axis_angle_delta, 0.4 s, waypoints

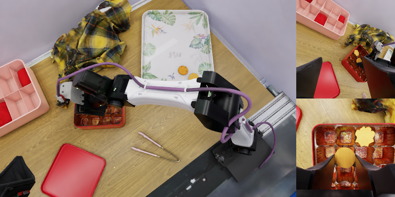R 416 67 77, 36 60 -71, 85 -52 0, 41. L 306 280 290, 96 3 -27, 17 -85 50, 84. Camera 150 -5 752, 24 -16 -96, -58 -82 -1

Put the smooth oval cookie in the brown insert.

right position: 0.1 -0.1 0.0; rotation: -0.14 0.85 -0.51 0.6; gripper: 5.5
left position: 0.0 0.0 0.0; rotation: 0.17 -0.99 0.03 0.1
